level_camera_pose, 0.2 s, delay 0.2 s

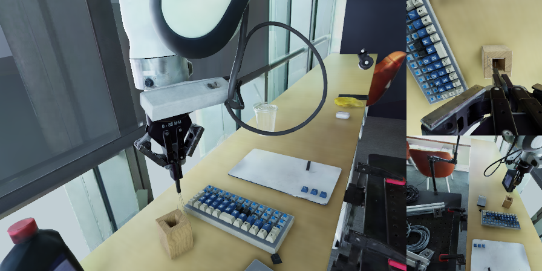R -76 255 406, 0 100 -2, -85 -1 -53, 8. Camera 450, -4 41 91, 100 9 0
R481564351500600498415499447008

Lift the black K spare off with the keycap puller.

R476567352500600500416500446000
